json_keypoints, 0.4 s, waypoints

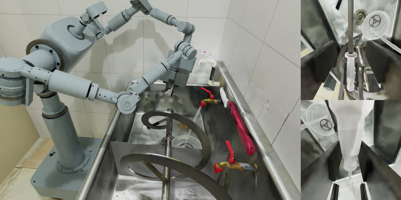R 543 11 477, -9 25 -96, -95 26 16, 27. L 572 91 503, -21 -20 -96, 95 -26 -15, 50. Camera 520 -863 1018, -8 82 -56, 100 10 0
{"right": {"points": [554.6, -18.9, 592.9, 565.9, 4.6, 473.5, 521.0, 16.7, 480.9]}, "left": {"points": [596.4, 115.8, 618.2, 604.9, 82.4, 498.1, 538.5, 100.5, 508.5]}}

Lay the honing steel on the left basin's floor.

{"right": {"points": [554.5, -18.8, 593.0, 552.9, 8.2, 475.6, 533.9, 13.3, 478.8]}, "left": {"points": [591.0, 111.9, 587.5, 598.8, 79.1, 467.2, 532.2, 97.1, 478.2]}}
